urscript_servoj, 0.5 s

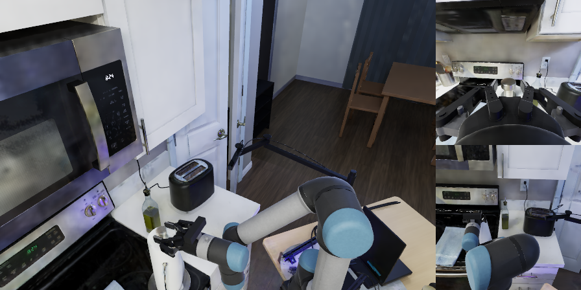R joints -204 -86 130 -215 -113 3, 187 521 327, 72 68 -14, 69 -73 0, 55. Camera -483 565 1121, 78 -28 -56, -34 -94 0
servoj([-3.5572, -1.5015, 2.2671, -3.7570, -1.9674, 0.0553])
rq_move(89)

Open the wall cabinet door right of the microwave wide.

servoj([-3.6360, -1.6820, 2.1542, -3.3706, -1.8796, 0.0535])
rq_move(104)
